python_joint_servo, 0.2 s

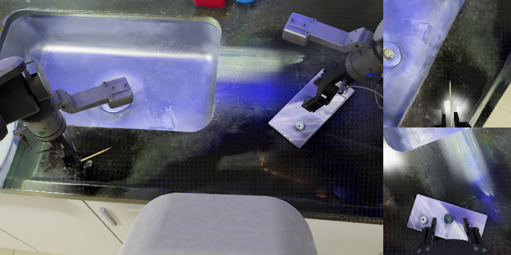R joints 96 55 -98 -95 54 56 43, 470 -167 52, 17 34 -93, 88 -47 -1, 52. L joints -131 67 140 -114 -40 60 -56, 349 308 20, 0 0 -100, -90 -44 0, 16. Camera -3 7 858, 44 7 -89, 2 -100 -7
right.servo_j([1.676, 0.967, -1.706, -1.660, 0.941, 0.979, 0.756])
right.gripper.move(0.052)
left.servo_j([-2.281, 1.177, 2.438, -1.990, -0.693, 1.045, -0.979])
left.gripper.move(0.016)

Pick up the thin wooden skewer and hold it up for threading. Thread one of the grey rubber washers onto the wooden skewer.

right.gripper.move(0.051)
left.servo_j([-2.253, 1.214, 2.402, -2.001, -0.631, 1.048, -1.026])
left.gripper.move(0.015)
